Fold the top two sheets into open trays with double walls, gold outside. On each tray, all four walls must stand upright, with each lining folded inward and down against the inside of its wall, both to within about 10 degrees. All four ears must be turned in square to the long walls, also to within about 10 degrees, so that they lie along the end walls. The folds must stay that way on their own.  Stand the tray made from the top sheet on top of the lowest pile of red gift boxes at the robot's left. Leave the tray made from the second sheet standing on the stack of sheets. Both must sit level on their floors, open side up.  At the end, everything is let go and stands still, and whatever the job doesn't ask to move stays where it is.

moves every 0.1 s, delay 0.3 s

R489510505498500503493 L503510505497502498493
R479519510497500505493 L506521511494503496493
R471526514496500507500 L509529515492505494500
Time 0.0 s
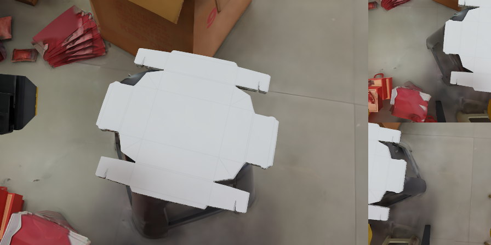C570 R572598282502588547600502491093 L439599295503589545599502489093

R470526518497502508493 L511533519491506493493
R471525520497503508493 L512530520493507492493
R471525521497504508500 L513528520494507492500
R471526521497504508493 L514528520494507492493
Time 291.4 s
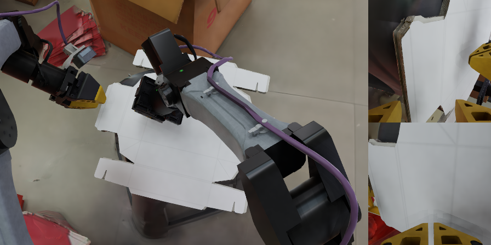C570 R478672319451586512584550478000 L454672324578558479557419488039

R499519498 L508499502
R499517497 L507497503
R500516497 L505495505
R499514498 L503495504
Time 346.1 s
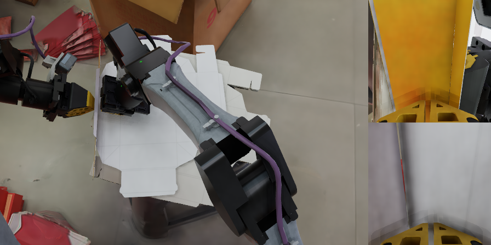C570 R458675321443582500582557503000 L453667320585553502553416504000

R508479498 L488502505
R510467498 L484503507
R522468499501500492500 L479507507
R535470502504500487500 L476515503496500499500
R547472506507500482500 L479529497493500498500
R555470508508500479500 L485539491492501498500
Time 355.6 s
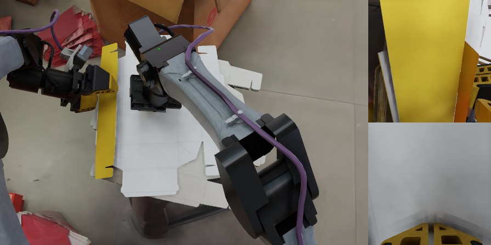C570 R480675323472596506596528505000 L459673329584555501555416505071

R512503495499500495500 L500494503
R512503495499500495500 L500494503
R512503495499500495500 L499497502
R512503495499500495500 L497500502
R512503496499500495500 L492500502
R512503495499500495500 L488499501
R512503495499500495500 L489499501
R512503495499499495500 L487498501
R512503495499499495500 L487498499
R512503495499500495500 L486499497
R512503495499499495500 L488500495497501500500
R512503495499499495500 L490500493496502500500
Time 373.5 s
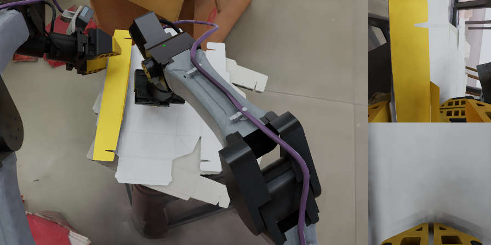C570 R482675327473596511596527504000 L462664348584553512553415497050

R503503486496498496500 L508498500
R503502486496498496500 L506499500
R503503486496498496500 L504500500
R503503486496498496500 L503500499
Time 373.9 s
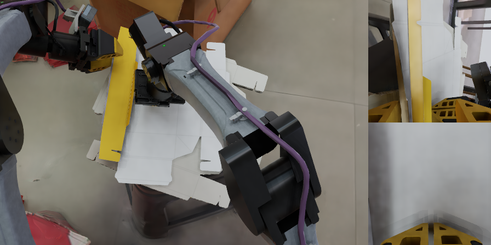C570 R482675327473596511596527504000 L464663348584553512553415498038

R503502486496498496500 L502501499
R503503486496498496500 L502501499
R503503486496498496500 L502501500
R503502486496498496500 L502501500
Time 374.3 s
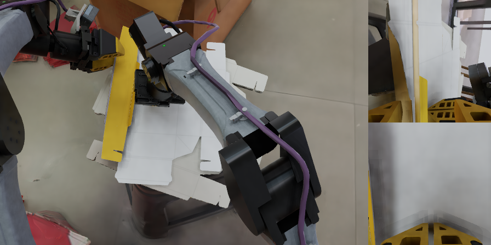C570 R482675327473596511596527504000 L465663348584553512553415499038

R503503486496498496500
R503502486496498496500
R503502486496498496500
R503502486496498496500
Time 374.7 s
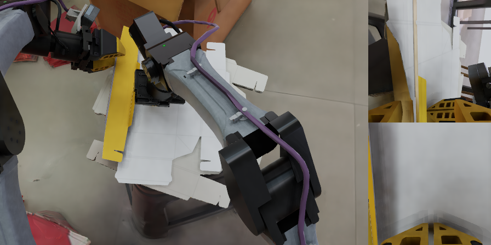C570 R482675327473596511596527504000 L465663348584553511553415498038

R503502486496498496500
R503499494496498496500 L488499501
R502495501496498496500 L477496501
R502485500497498497500 L467497506500500500478
R503475499 L461503509499500500478
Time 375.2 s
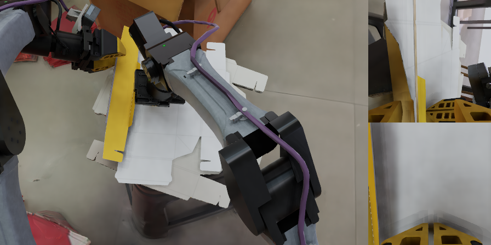C570 R482675327473596510596527504000 L465663348584553511553415498038

R505461498502499501500 L469519503493496504484
R504446500505499503500 L483535492486493508495
R502444502507500504500 L494537487484493508500
R502432503509500505500 L497532492486491513500
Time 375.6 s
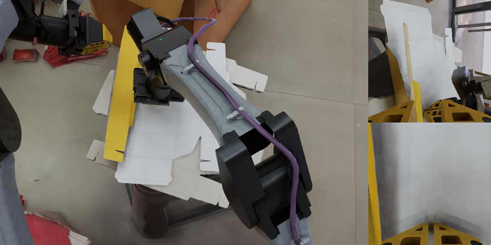C570 R482675326476597505597524503000 L457655354583553517555417491014

R504422505511500506500 L497519502491489517500
R504428505510500506500 L494510505495490515495
R511435504508499504500 L492508507496489516495
R519444503506499503500 L490511507495487518500
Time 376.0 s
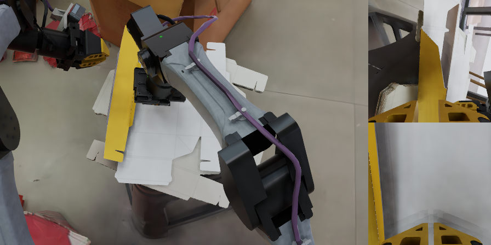C570 R483670325476597506597524503000 L458666349578562512561421510012

R532451499504500503500 L490516505493486519495
R541452495504501504500 L491517505493486519495
R543453492504502505500 L491515506494487517500
R540455494505502507500 L491517506496489513500
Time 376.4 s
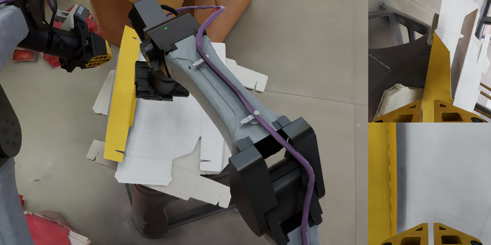C570 R487665325476597506597524503000 L459667350567572515570431520000

R536458494506501508500 L492520507499492510500
R533462495506500509500 L493521507500495507500
R532463495507500510500 L493522506501496506500
R533462497507500511500 L492523506501497505500
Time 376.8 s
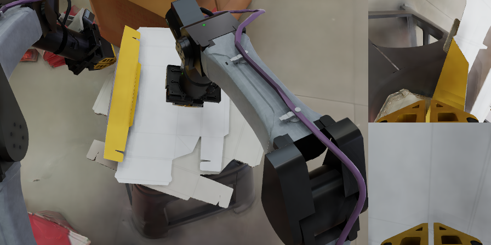C570 R503663319479598500598521497000 L460671350558580516575440529000

R532463496507500511500 L491527503500498505500
R533463497508501511500 L491524502499498504500
R533465495508501511500 L491523501498498504500
R531466495508500511500 L492523499497498504500
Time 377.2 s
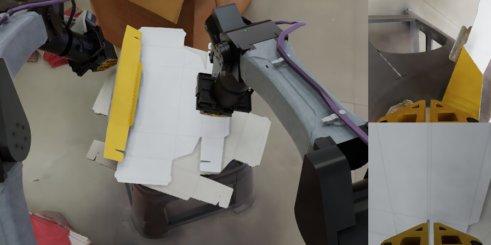C570 R517663314476597497597524493000 L461673351557580518575441529000

R532466495509500511500 L492524498497498504500
R533467495509500511500 L491523498497498504500
R532468494509501510500 L492523498497498504500
R533469495510501510500 L493521498497498503500
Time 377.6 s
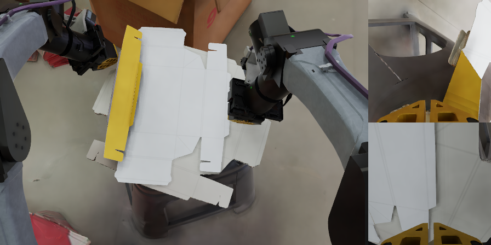C570 R530663310471596497595528488000 L460673352556580519575440528000

R534470493510501510500 L494519497497499502500
R533470494510501510500 L495514497497499501500
R534471494510501510500 L497507498
R533471493510500510500
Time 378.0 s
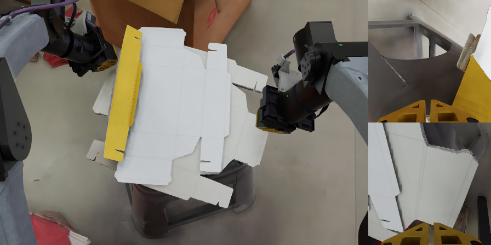C570 R543663306466594497593534483000 L459677352554582519577443530000

R530472491510500509500
R518471492509499508500
R513470492508499507500
R510470493508499507500
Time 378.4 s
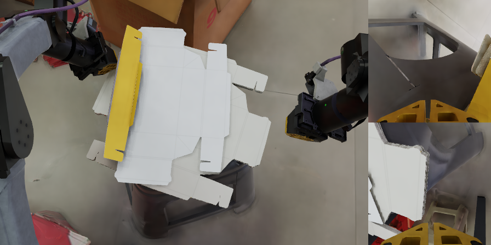C570 R557663303460592501589539479000 L459679352553583518577444530000

R510471493508500507500
R511472493507500506500
R508471494507500505500
R504471495507499505500
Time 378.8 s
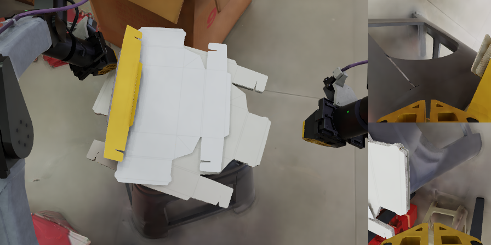C570 R563663301457590503588543478000 L459679352553583518577444530000

R503471496507500505500
R503472496507500505500
R503472496507500505500
R502473496506500505500
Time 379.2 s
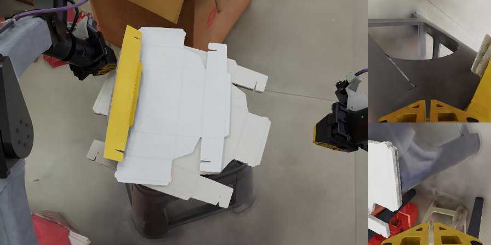C570 R566663300455589504587545478000 L459679352553583518577444530000

R499473496506500504500
R497473497506500504500
R495474498506500504500
R495474498506500504500
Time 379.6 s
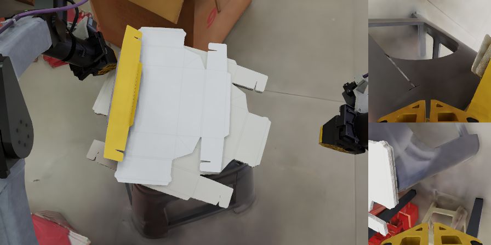C570 R569663299454589506586546478000 L459679352553583518577444530000

R495473498506500503500
R496473499506500503500
R496475499505500503500
R497481500504500502500
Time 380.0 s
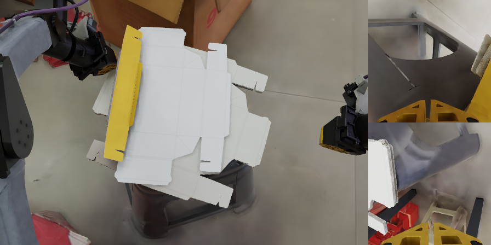C570 R569663299453588506586547478000 L459679352553583518577444530000

R498489501
R500495502
R501498502
R502499503
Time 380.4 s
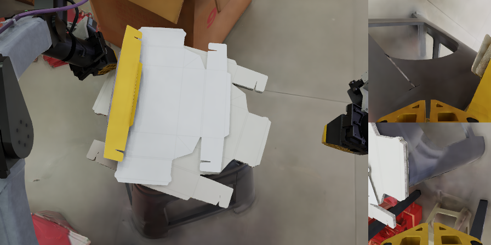C570 R568657298451587509584550480000 L459679352553583518577444530000

R502499503
R502499503
R502499503
R502499503
R502499503
R501500502
hold
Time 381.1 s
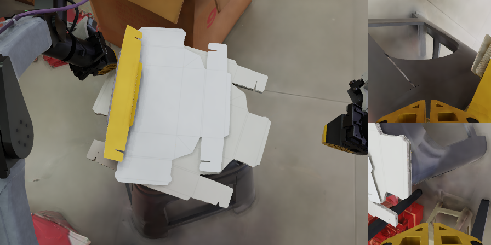C570 R567656298451586509584550480000 L459679352553583518577444530000

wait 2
L501499497
L502499495
L501499494
L501497492
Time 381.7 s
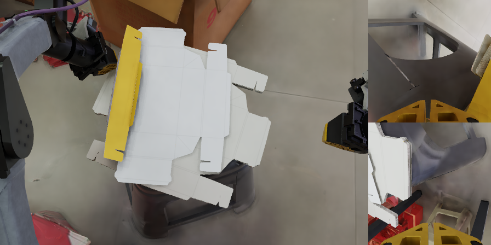C570 R568656298451587510584550481000 L459679352553583518577444530000

L503495489
L504493487
L505493485
L505494483497501501500
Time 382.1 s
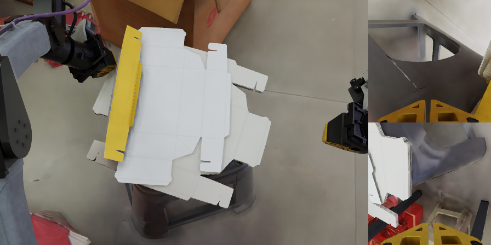C570 R568656298451587510584550481000 L458681352554582521576442530000

L506494483497501501500
L506494482497502501500
L507494481497502501500
L507494481496502501500
